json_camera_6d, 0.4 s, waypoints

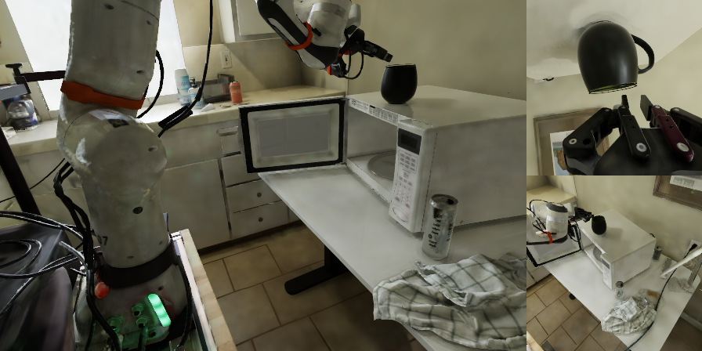R 381 -370 878, 91 20 37, -21 -53 82, 26. Camera 516, -9 -90 -42
{"arm": {"position": [0.381, -0.370, 0.878], "rotation": [-0.359, 0.821, 0.444, -0.213, -0.535, 0.818], "gripper": 0.026}}

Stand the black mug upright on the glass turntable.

{"arm": {"position": [0.414, -0.362, 0.901], "rotation": [-0.346, 0.820, 0.456, -0.207, -0.541, 0.815], "gripper": 0.026}}
